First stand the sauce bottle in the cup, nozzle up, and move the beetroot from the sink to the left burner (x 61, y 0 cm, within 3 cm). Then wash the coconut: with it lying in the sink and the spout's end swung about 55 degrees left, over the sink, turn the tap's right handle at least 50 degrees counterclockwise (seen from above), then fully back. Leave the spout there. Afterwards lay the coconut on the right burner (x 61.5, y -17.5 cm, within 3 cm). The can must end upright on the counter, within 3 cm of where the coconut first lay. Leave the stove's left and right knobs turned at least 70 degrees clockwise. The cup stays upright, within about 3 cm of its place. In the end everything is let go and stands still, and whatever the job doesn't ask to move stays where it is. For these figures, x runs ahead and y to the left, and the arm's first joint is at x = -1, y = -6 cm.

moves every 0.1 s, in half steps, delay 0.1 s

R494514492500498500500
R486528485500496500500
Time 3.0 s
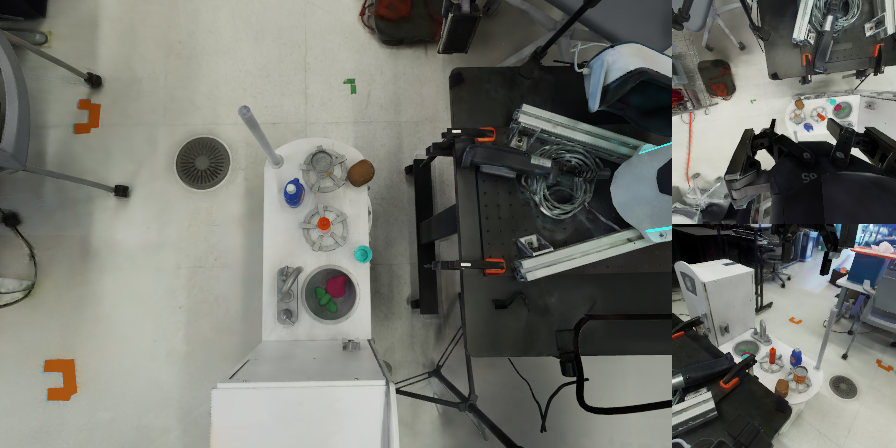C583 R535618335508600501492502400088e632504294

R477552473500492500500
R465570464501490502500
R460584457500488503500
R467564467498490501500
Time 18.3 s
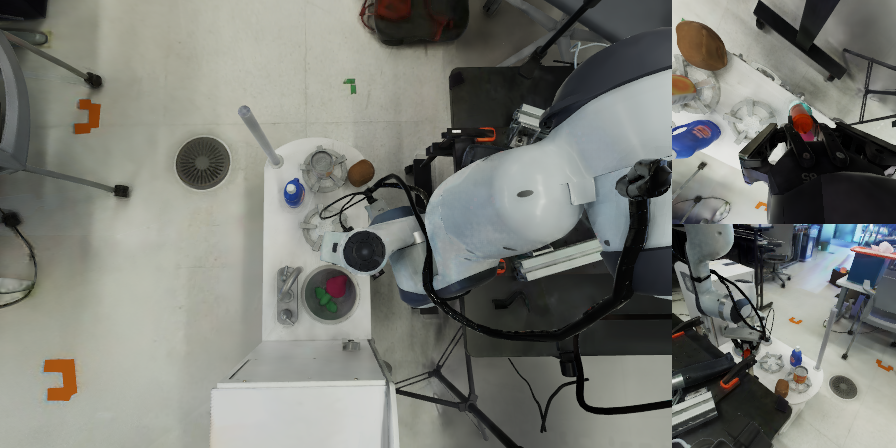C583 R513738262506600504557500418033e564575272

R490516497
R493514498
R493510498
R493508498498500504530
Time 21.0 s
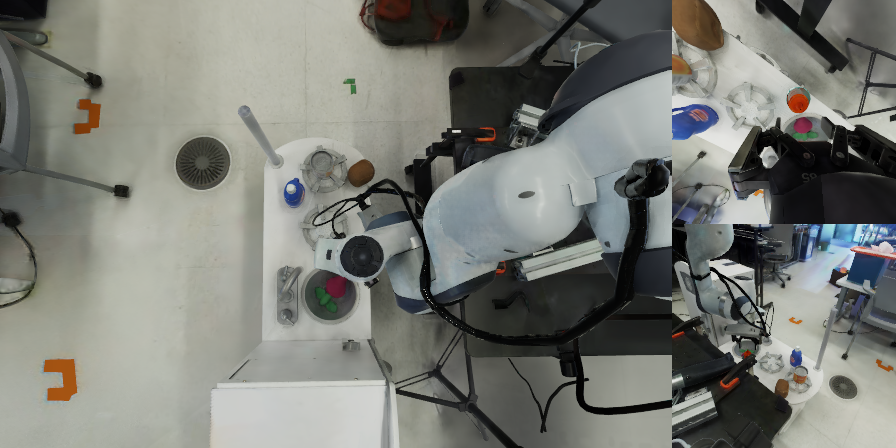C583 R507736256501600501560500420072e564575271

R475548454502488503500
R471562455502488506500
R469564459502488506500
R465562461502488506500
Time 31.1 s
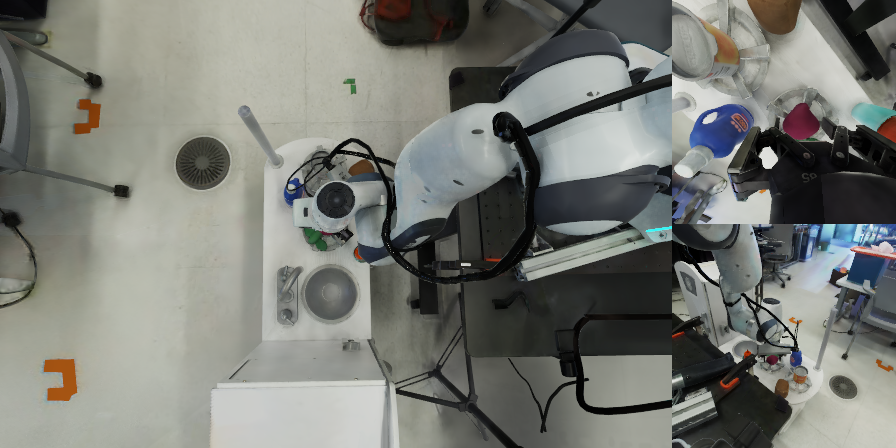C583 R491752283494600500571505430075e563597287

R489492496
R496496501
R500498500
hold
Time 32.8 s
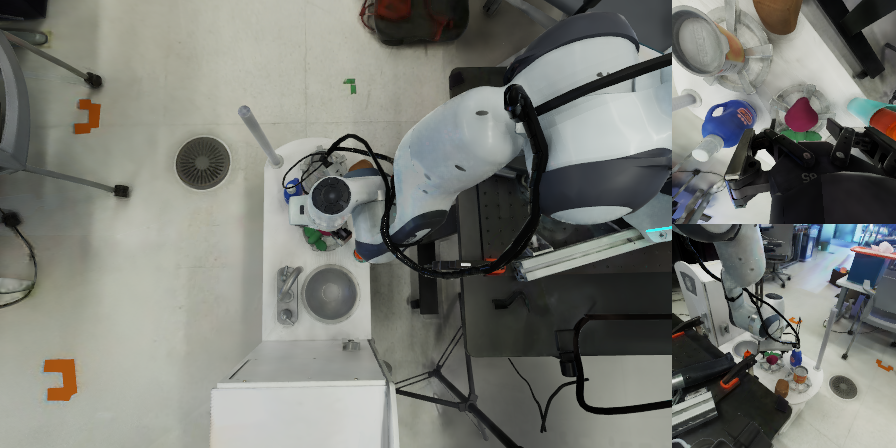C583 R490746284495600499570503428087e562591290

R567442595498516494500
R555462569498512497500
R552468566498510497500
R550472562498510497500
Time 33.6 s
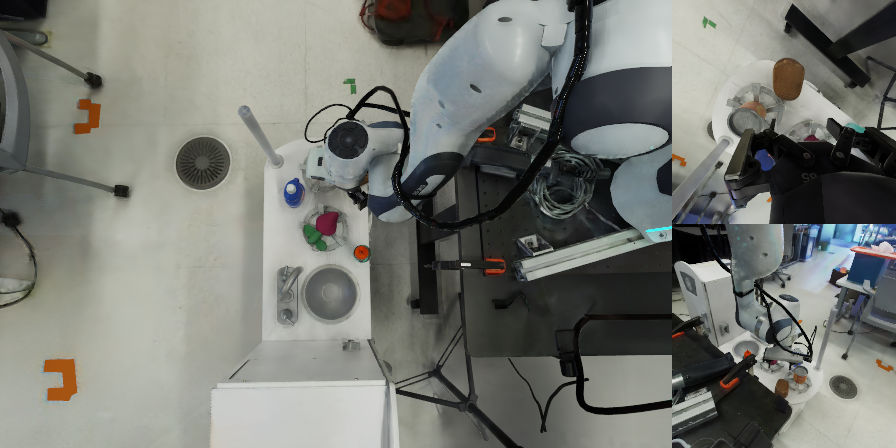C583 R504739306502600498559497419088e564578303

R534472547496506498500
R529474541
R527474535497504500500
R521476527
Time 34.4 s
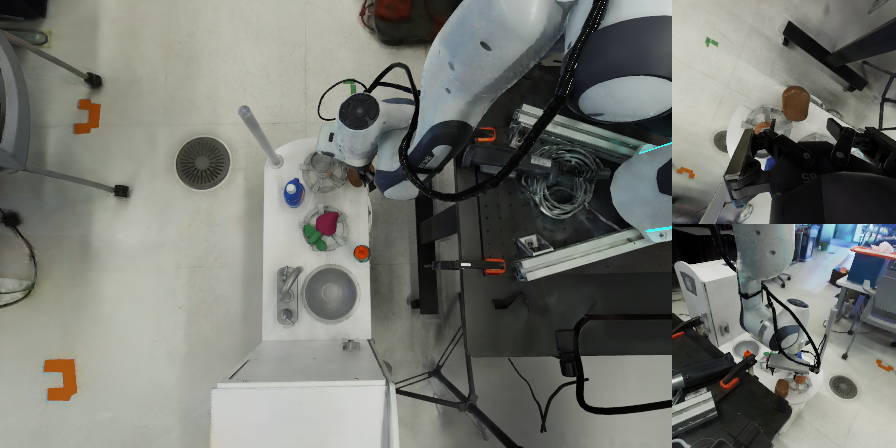C583 R511737316505600498553495415088e566575310

R513480520
R512480519
R510480513
R506480508
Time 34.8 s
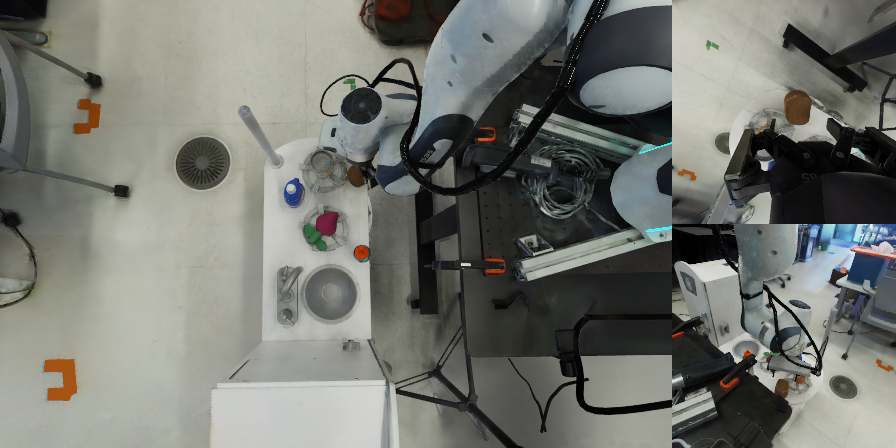C583 R512737319505600497552495415088e566574311

R505480506
R504482505
R504482505
R502484503
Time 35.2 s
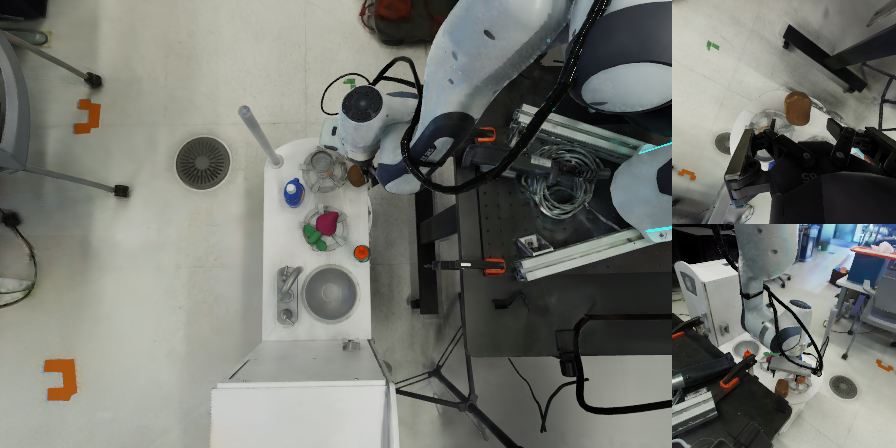C583 R513736319505600497553495415088e567574312

R501488502
R502494499
R499498496
R499502496
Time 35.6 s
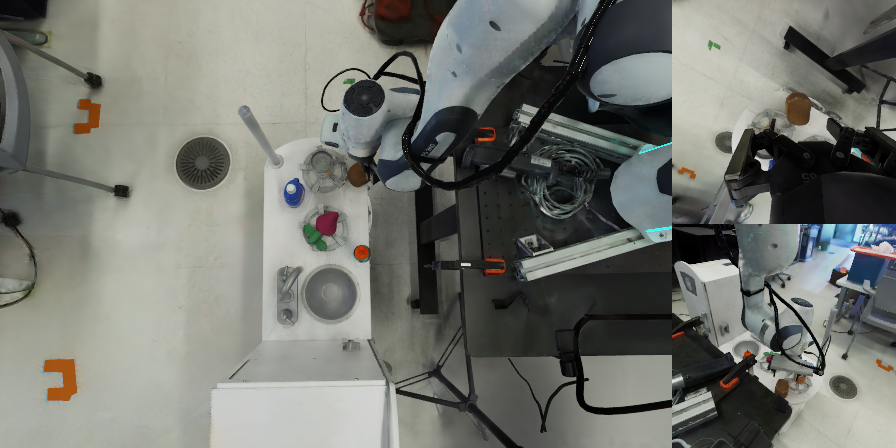C583 R513734320505600497554495416088e567572312

R498504497
R497504500
R498504501
R498504501
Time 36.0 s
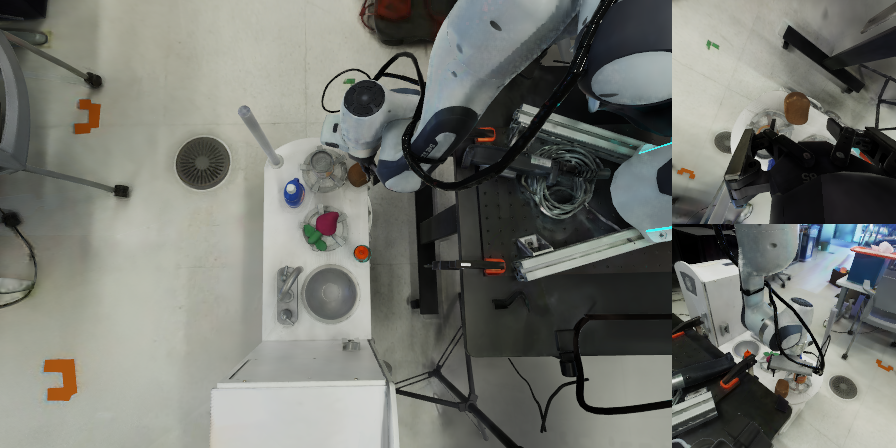C583 R513734319505600496553494416088e567571312

R498504501
R497504500
R497504500
R497504500
R497504500
R498504501
R498504501
R498504501
R498504501
R498504501
R496502501
R496502501
R496502501
R496502501
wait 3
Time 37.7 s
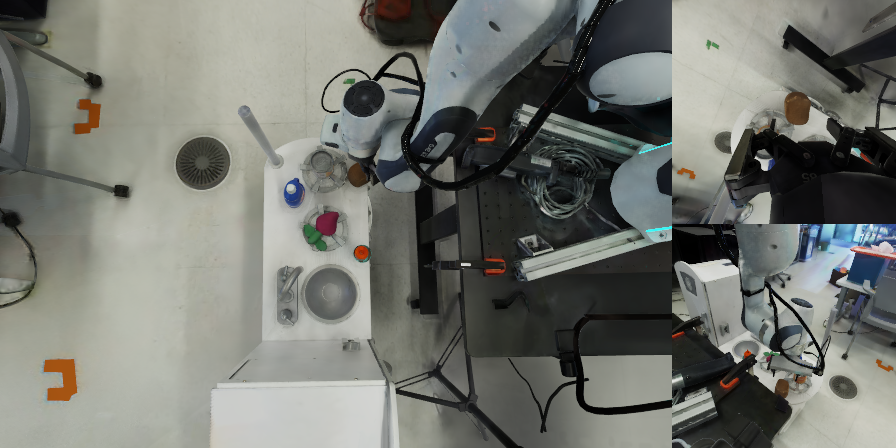C583 R513734320505600496553494416088e567572312

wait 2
R502510499
R502520499500498500500
R502550499500492500500
R500576497500488500500
R499568498500488500500
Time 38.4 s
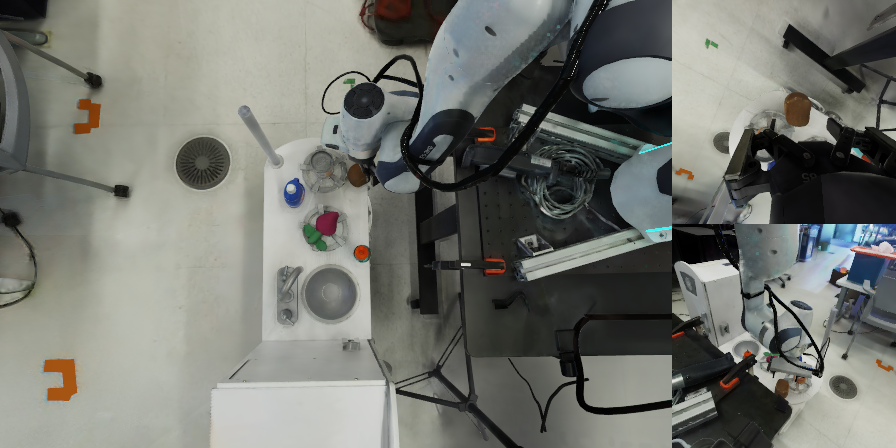C583 R513737319505600496554494416088e567575312

R496568498500488500500
R494564499501488502500
R493548500501490502500
R494538502503492500500
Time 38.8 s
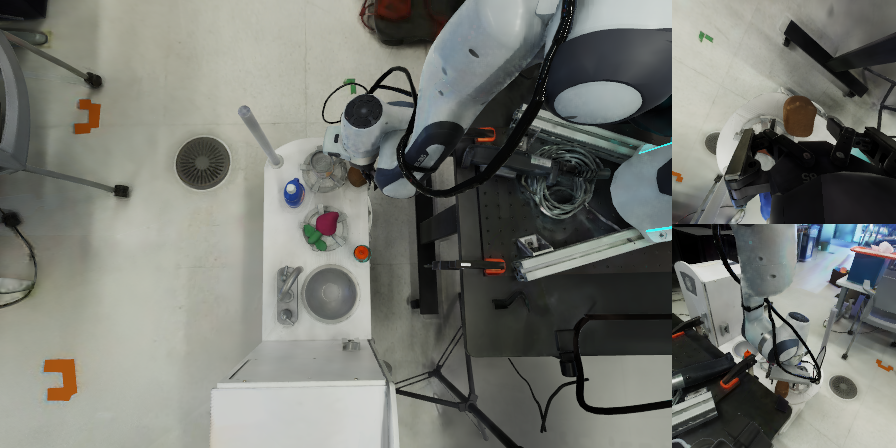C583 R514747319506600496558493419088e566583312

R494524502503494500500
R494516502
R497508502
R501506502
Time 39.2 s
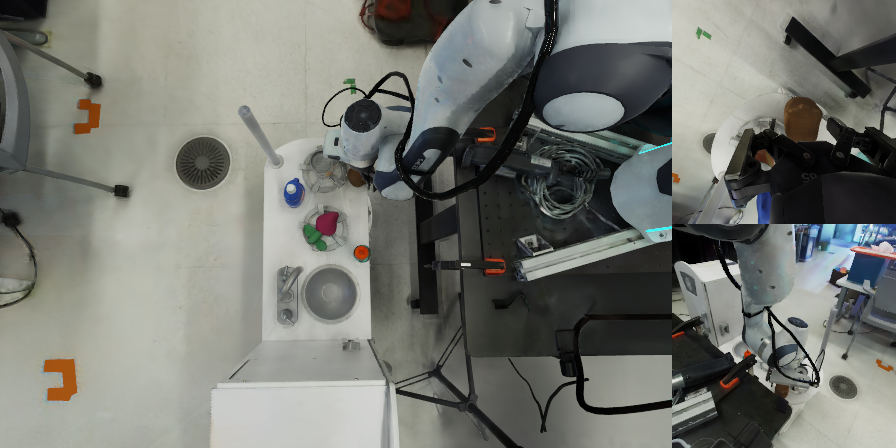C583 R514751319505600495558493419088e566588312

R503504500503494500460
R503502500503494500460
R501500502503496500460
R501500502503496500460
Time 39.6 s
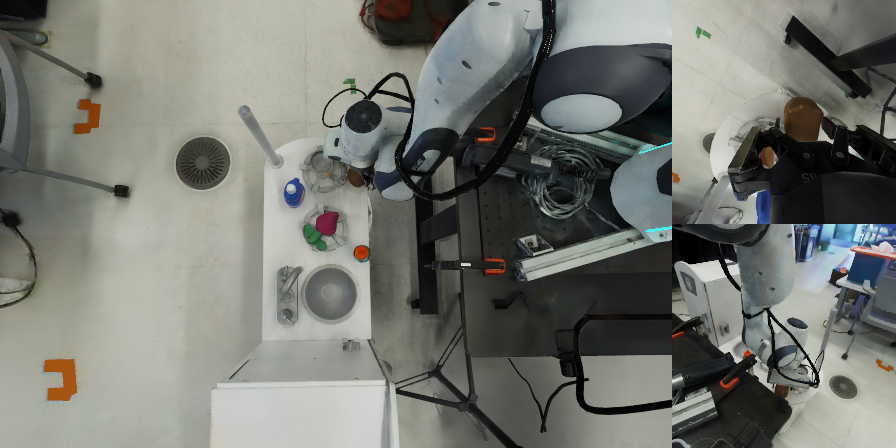C583 R514752318505600495558493419069e566589312

R501500502502496499460
R501500502502496499460
R503500500502496499460
R502500503502498499460
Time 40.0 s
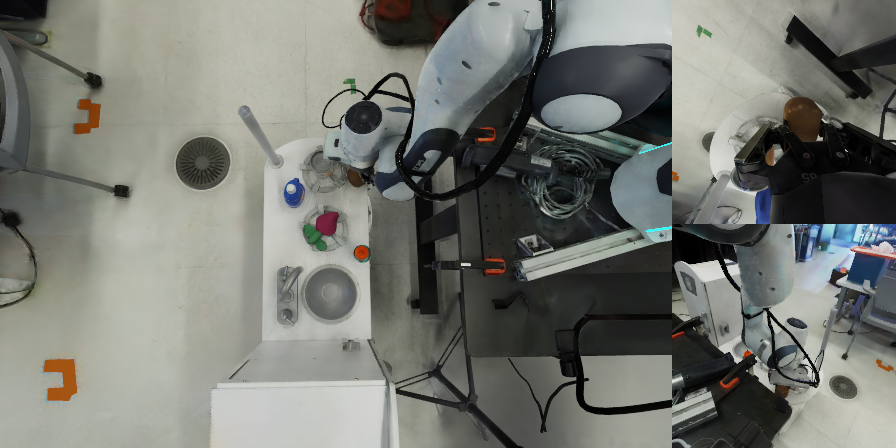C583 R514752318505600496560494420049e566589312

R502500503502500499460
hold
hold
R502500503
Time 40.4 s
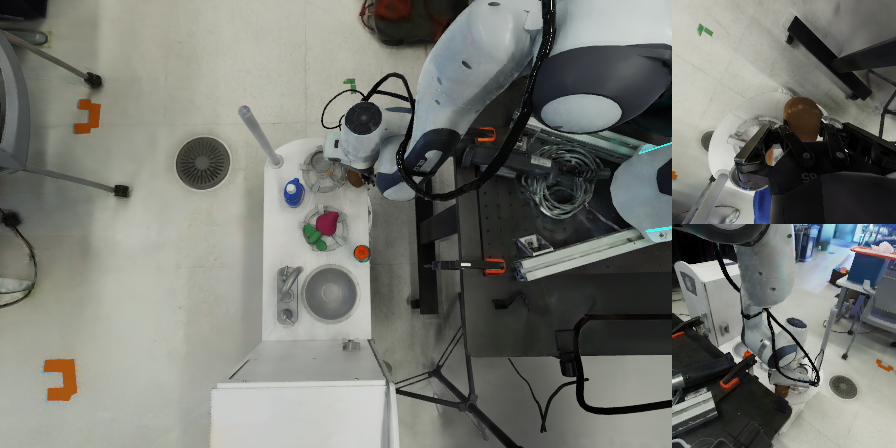C583 R514752318505600496560494421049e566589312

R502500503
R502482503
R501464502
R500420497
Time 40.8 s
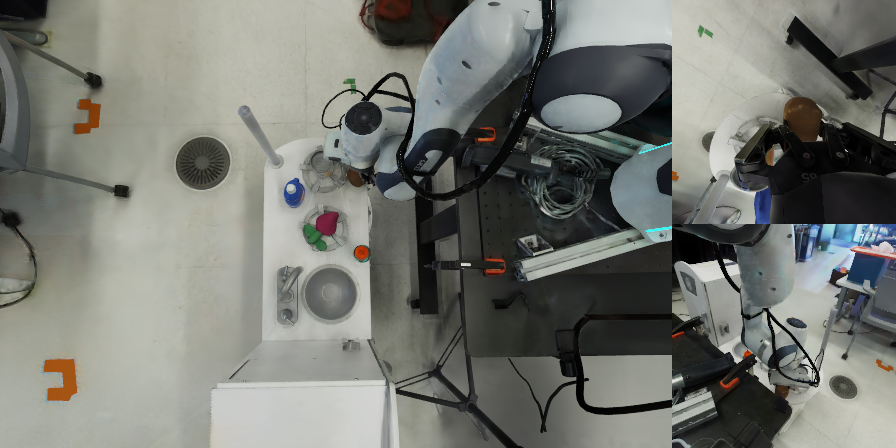C583 R514752319505600496560494420049e566588312

R500376493
R482352463500510500490
R470342435500518503490
R465372411500522503490
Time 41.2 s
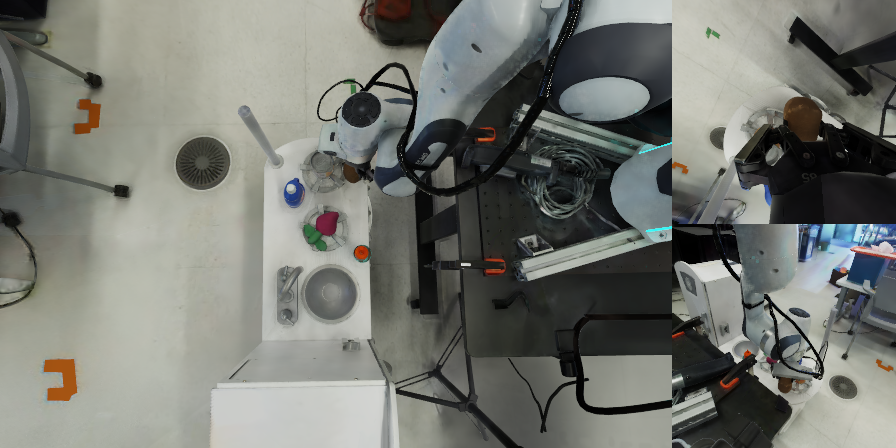C583 R509740319502600497558496418049e566580311

R468404399498522501490
R471434399497524500490
R485458424499520498490
R480468430497520500490
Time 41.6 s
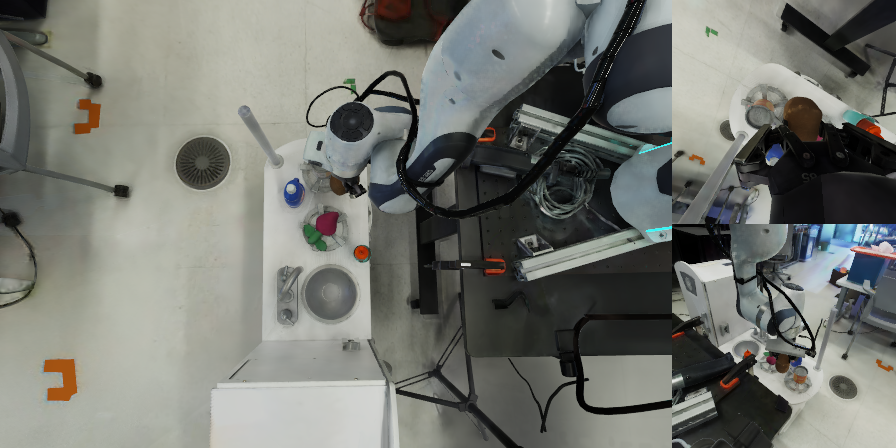C583 R501727306498600497549498413049e565569304

R474470432498522501490
R463470428500526503490
R467472440500520503490
R466478433501522504490
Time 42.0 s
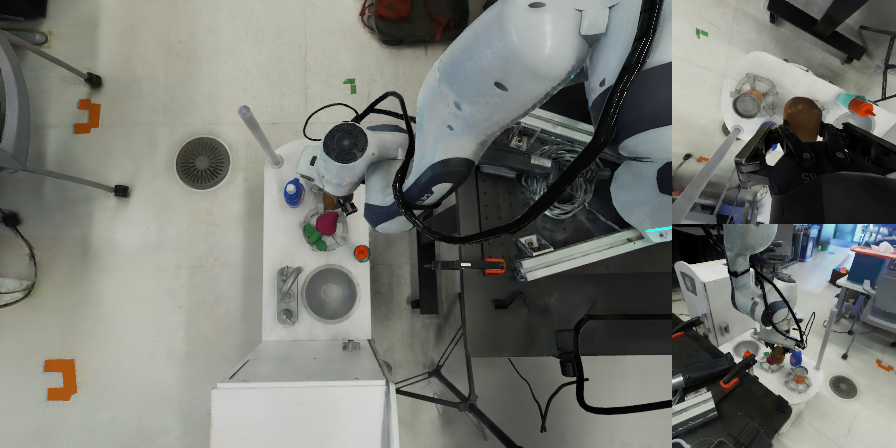C583 R496725296496600497540498409049e564568298

R469484426501524504490
R467490417501526504490
R472492431501520504490
R477506427502522506490
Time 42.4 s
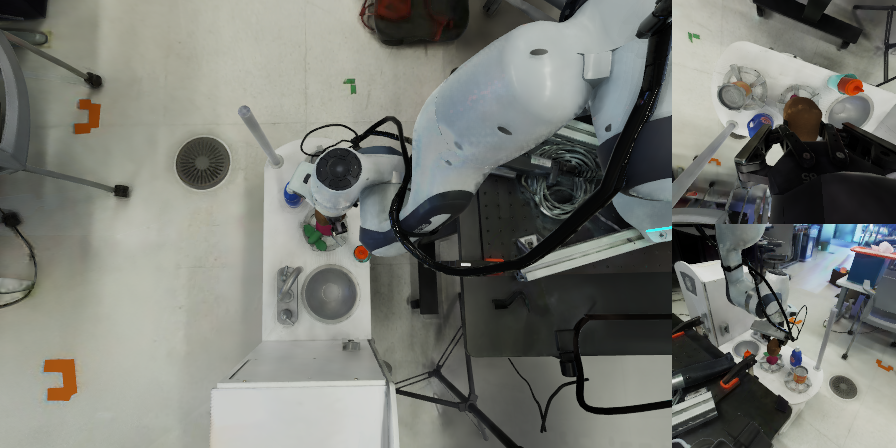C583 R492723285494600497531499405049e564568290

R483518425500524507490
R484530416500526507490
R487528430500520507490
R492536430502520509490
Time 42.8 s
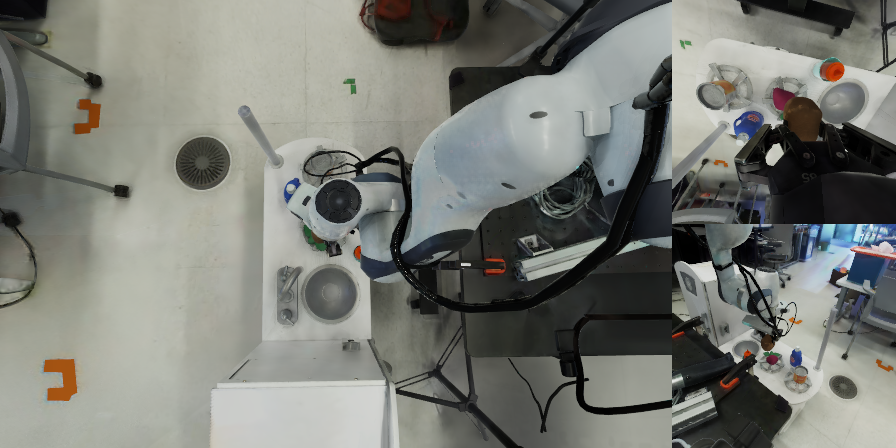C583 R490725273492600498520500402049e563570281

R497540430502520509490
R500546424502522509490
R500538437500518507490
R500542434502518509490
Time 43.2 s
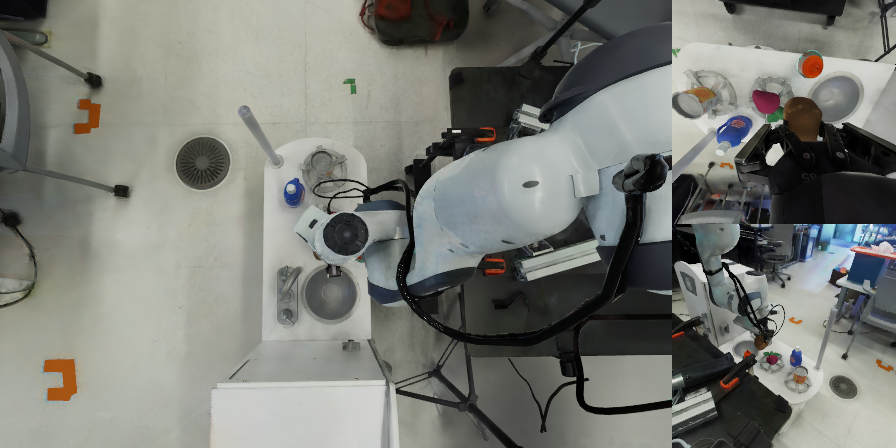C583 R491731263489599500511501401049e564575272

R502544433500518510490
R503548428500520510490
R502540440500518507490
R501546439502518509490
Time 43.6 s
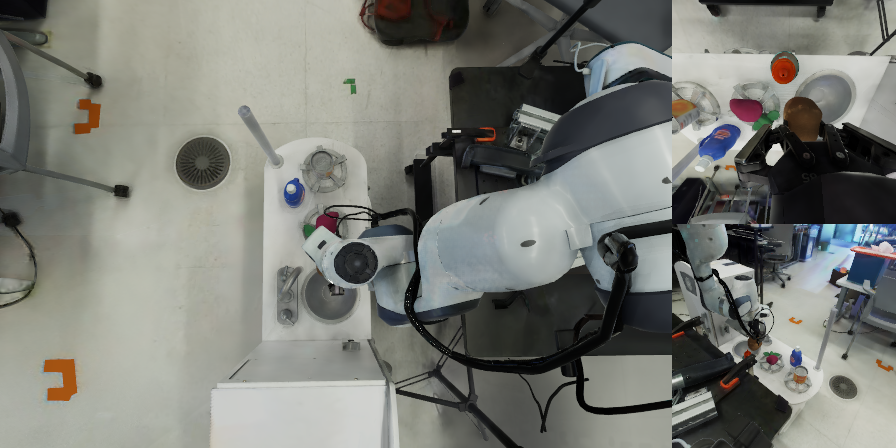C583 R494737253487599501503501400049e565581263

R500550437502518509490
R500556430500520510490
R496548442500516510490
R491560449502514509490
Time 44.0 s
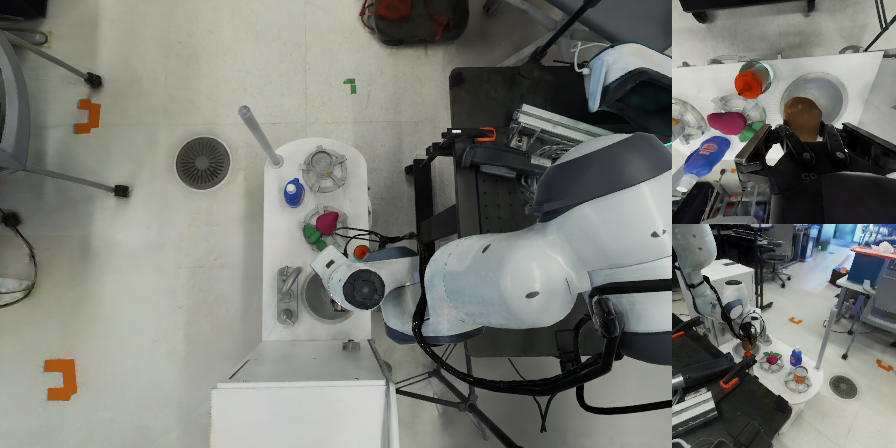C583 R496744243485599502495501400049e568589255

R486568458500512507490
R481572462500512507490
R483570465499510506490
R483564475500508503490
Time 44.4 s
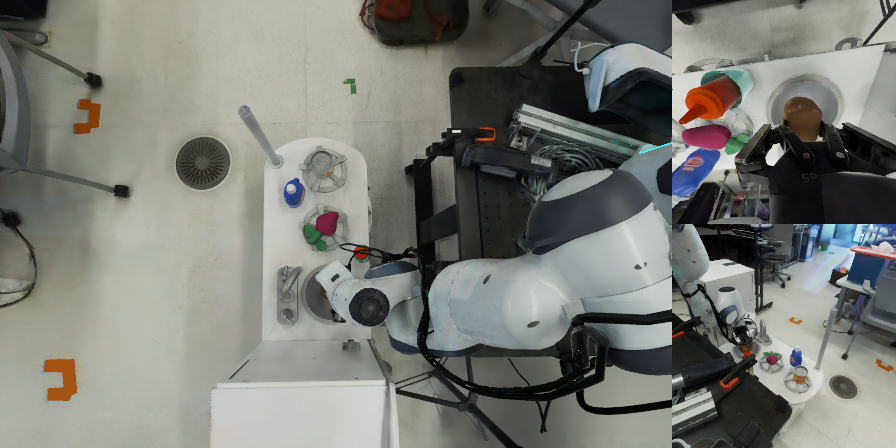C583 R495752237482598504489502401049e572599250

R482554483
R480546490
R481536492
R484530492
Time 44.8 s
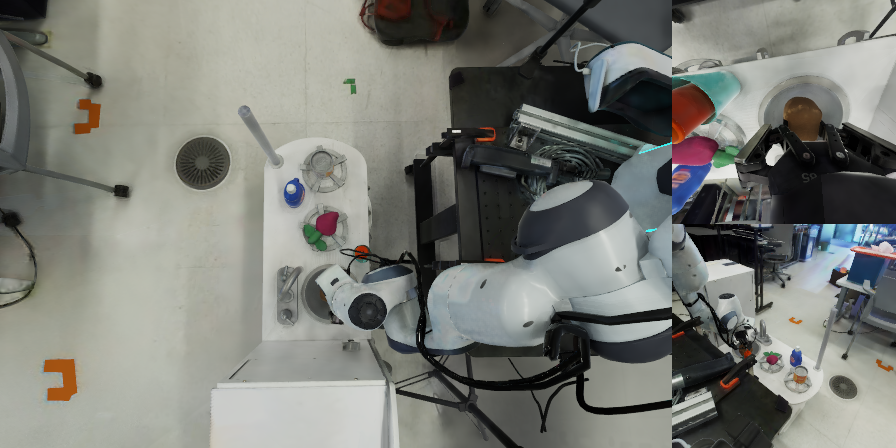C583 R494760236481598504488502401049e574609250

R487526492
R490520493
R491520494
R494520495
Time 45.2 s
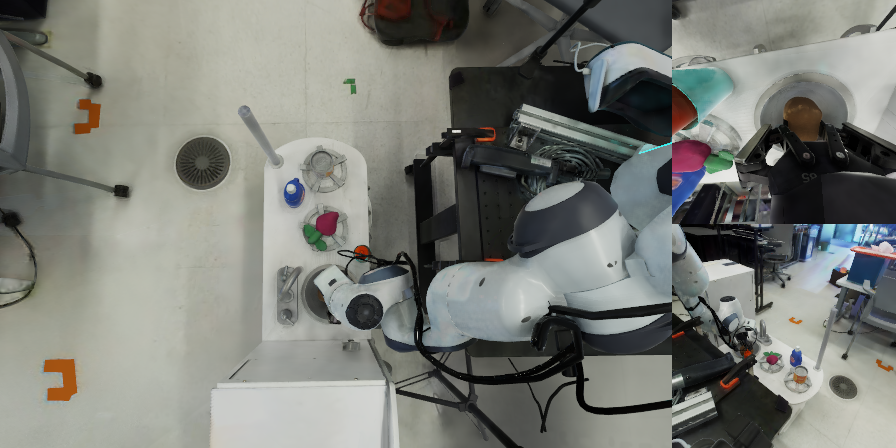C583 R493763235480598504488502401049e576614251

R495518496
R495516496
R496510498499504498532
R496506498499504498532
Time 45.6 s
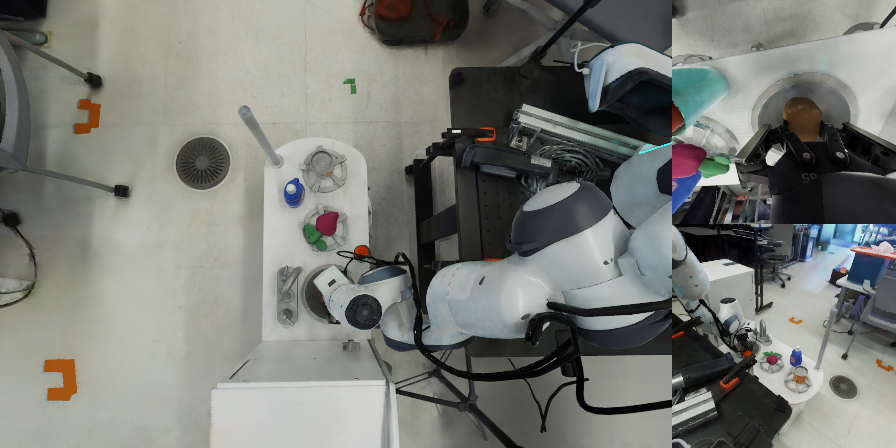C583 R492765235480598505488502401049e577617252

R496504498499502498532e499506508
R498502497499502498523e499504508
R499502498499502498514
hold
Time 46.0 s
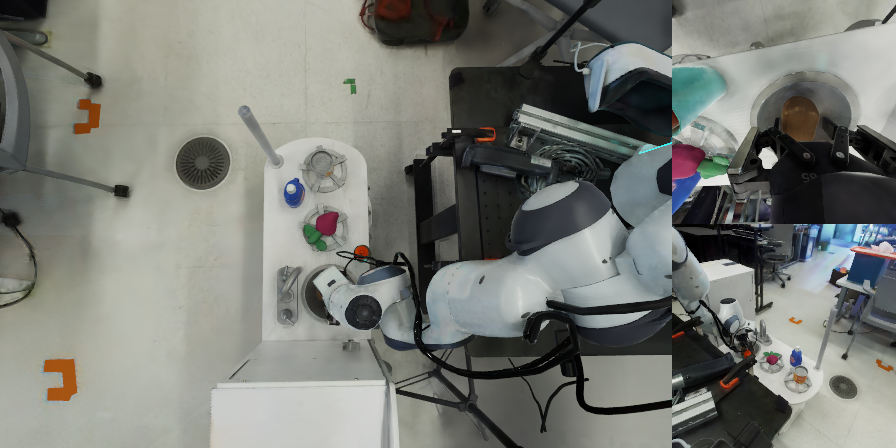C583 R492765235480598505487502401078e577618252

hold
hold
R502502496
hold
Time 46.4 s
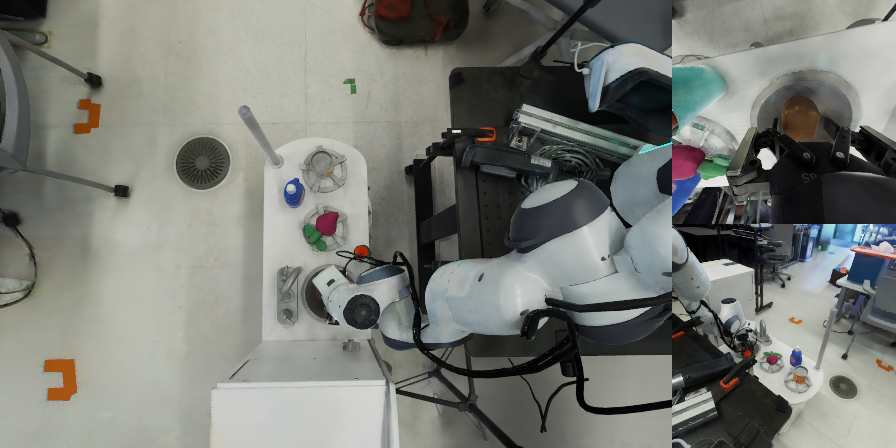C583 R491766235480598505486502401080e577618253

hold
hold
hold
hold
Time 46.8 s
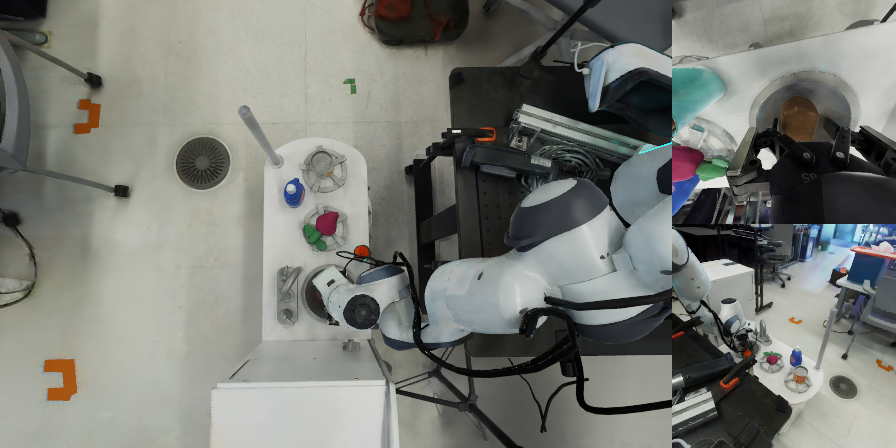C583 R492766235481598504486501401080e577618253

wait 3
R503482500
R507464500
R510420500500496500500
R516378501502492499500
R508342511503478498460
R503320520506466495460
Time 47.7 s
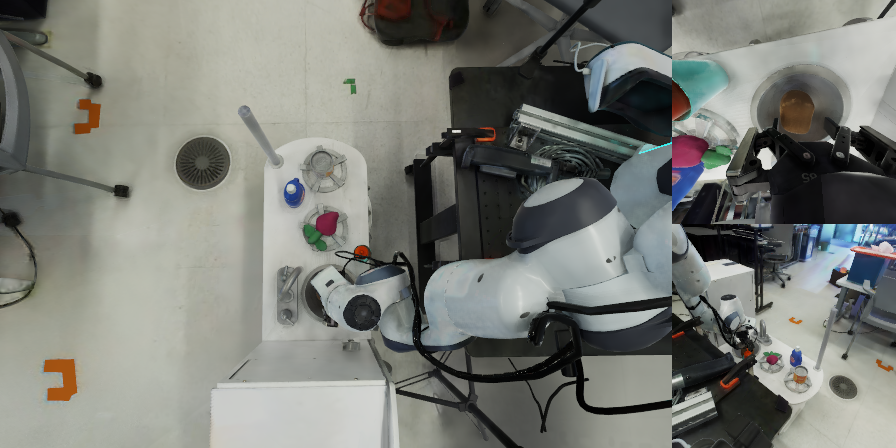C583 R490759234479598503488501401079e574611252

R511358522505470494460
R507364530505464494460
R502372536505456494468
R493374540506448495478
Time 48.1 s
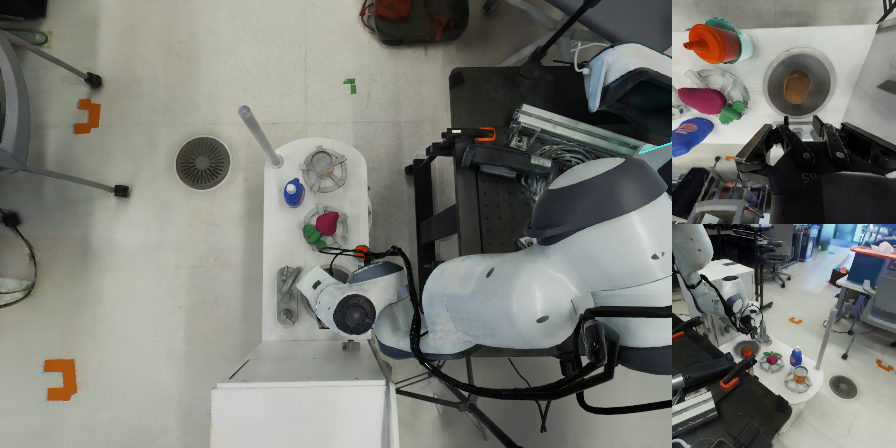C583 R485739236479598503503504400041e570591253

R483370543506444495489
R480380543508442494500
R480394540508442494500
R479416536508442494500
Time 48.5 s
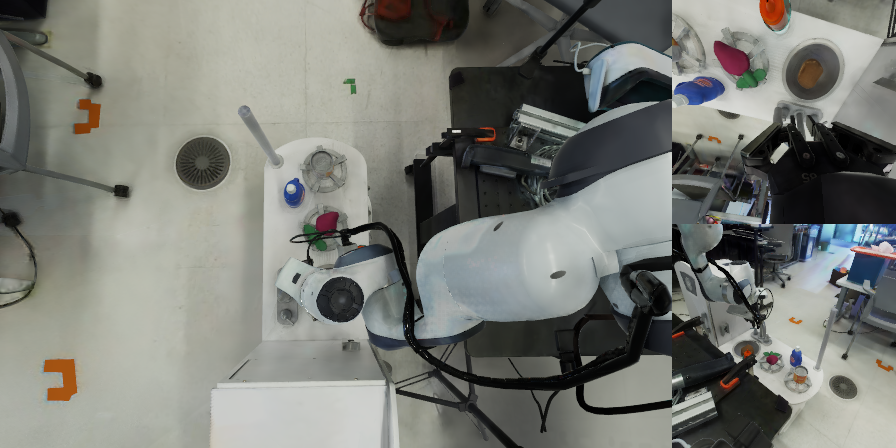C583 R477723242478598501529507405025e567578260

R480436533508440494500
R476462531508440494500
R469478529506440495500
R462492526506440495500
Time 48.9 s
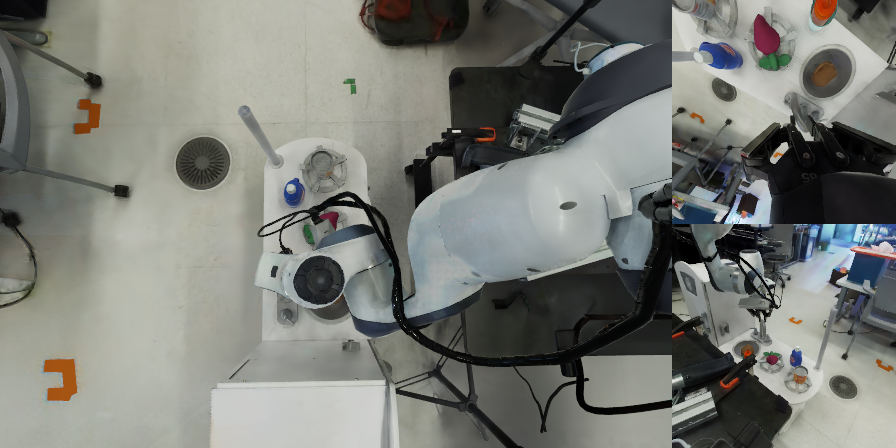C583 R471714247480598499555511417025e565573269

R457502525505440496500
R456518521506444498500
R456534515504450499500
R472556503502464499500
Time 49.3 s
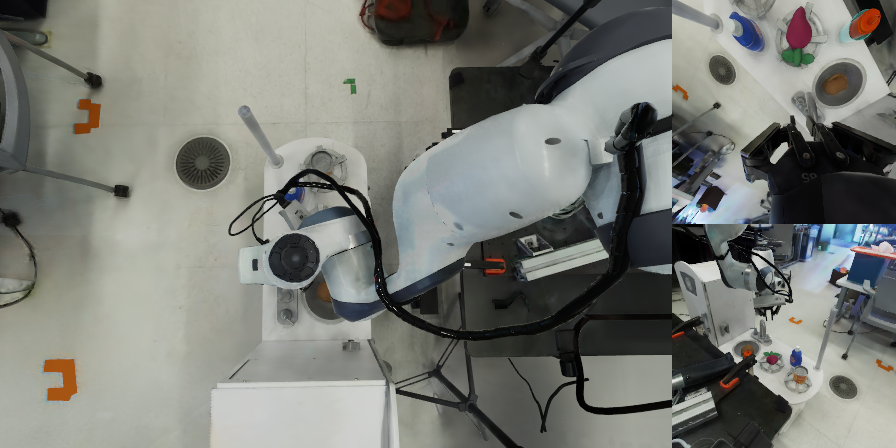C583 R465713253482598498575512435025e563576277

R486574491500478500500
R506568475500486500500
R523554465498490501500
R533530457498492501500
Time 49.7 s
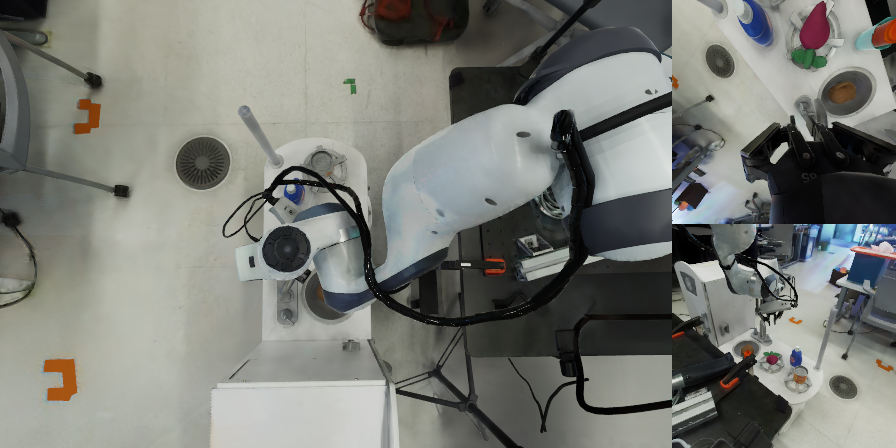C583 R464721255483599497581512443025e562584279

R535510453500494503500
R528500461500494503500
R531496461
R532494466
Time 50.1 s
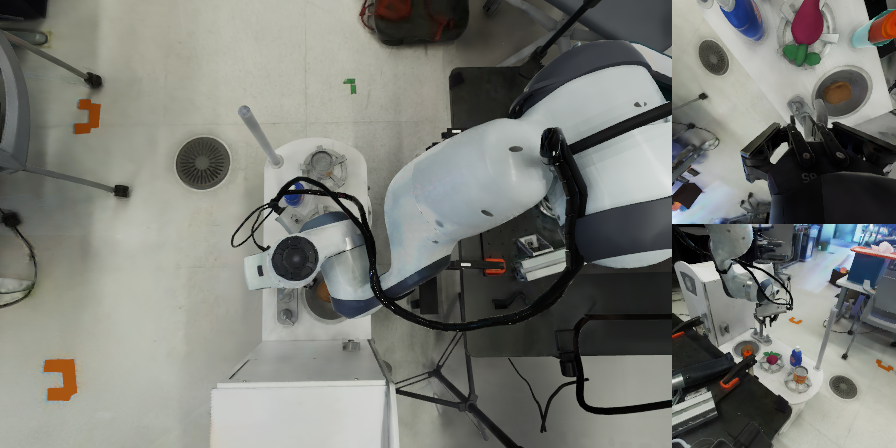C583 R467724251484599495583511445025e562586278

R531492469
R529490473
R527488477
R526486478
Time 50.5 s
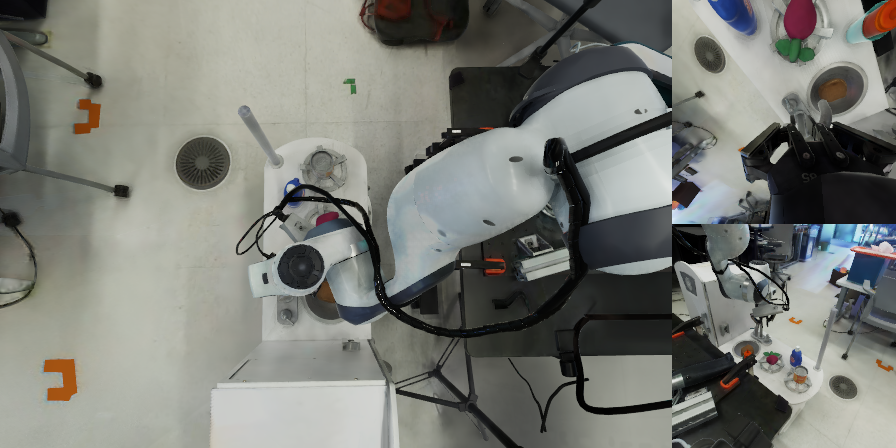C583 R469725247484599495583511445025e562586276

R526486478
R526486478
R522488483
R520488490
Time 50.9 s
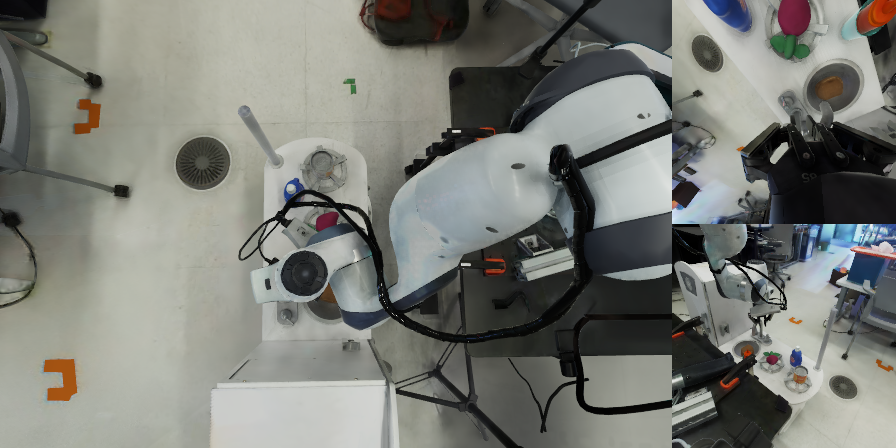C583 R470725244484599494583510445025e563585275

R516488495
R516488498
R516488498
R516488498
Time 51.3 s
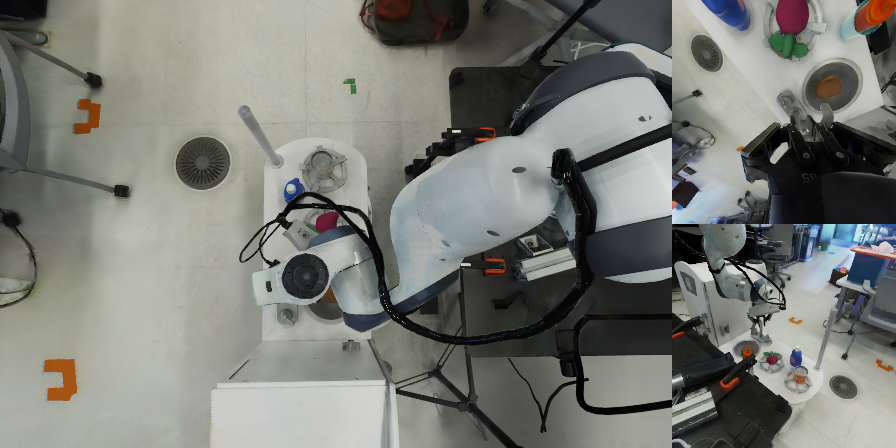C583 R470725243484598494583511445025e563585274

R518490497
R520496497
R517500499
R513504500
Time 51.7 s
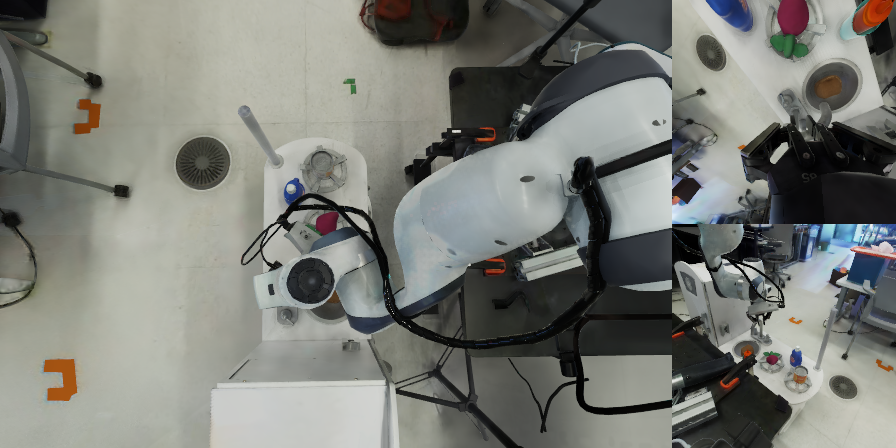C583 R471723243482598496583513446025e563582273

R506506501
R500504500
R497504500
R496502498
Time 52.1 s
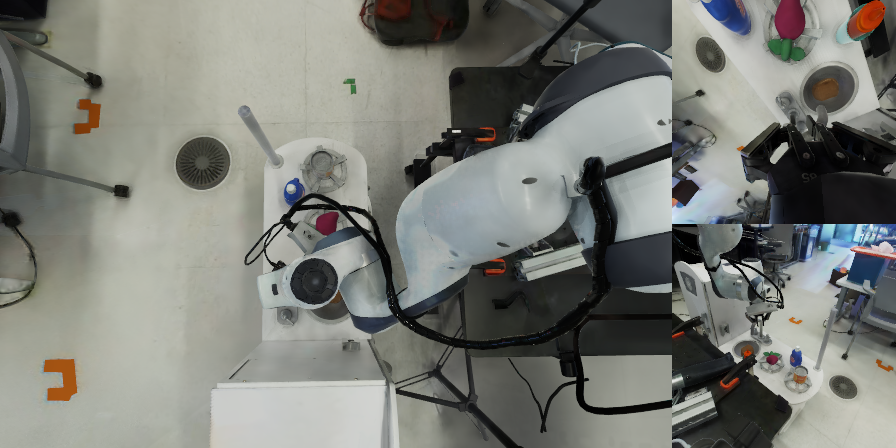C583 R473723243483598496583512446025e563581273

R496502498
R496502498
R496502498
R496502498
R496502498
R496502498
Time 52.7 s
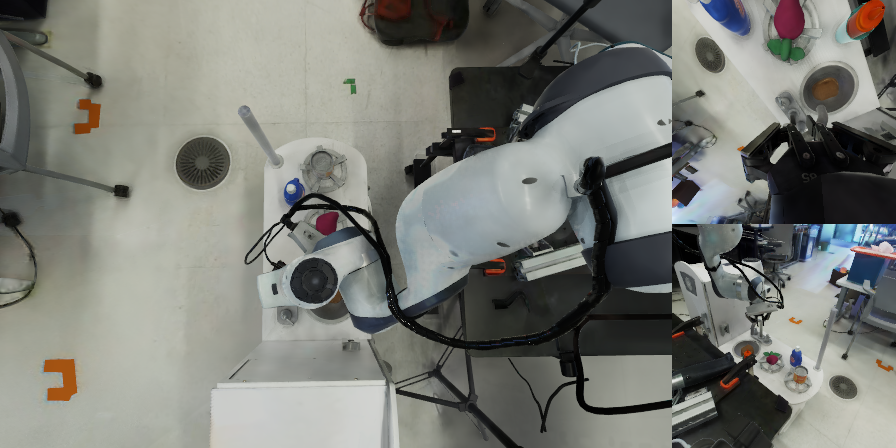C583 R473723243483598496583512445025e563581273

R496502498
R496502498
R498504497
R499504498
R499504498
R499504498
R496508515
R493512530
R494530542503488508512
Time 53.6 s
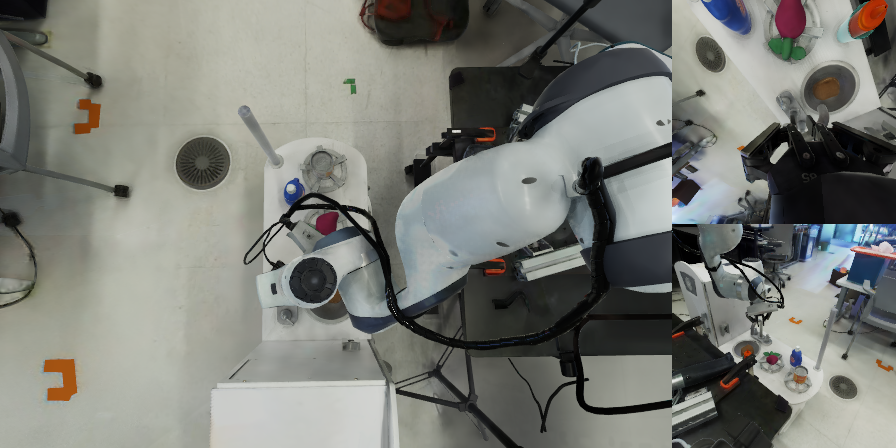C583 R472723244483598496583512446025e563582273

R498544547508476514512
R503556538513464520509
R509564528517456525500
R513564520519452525500
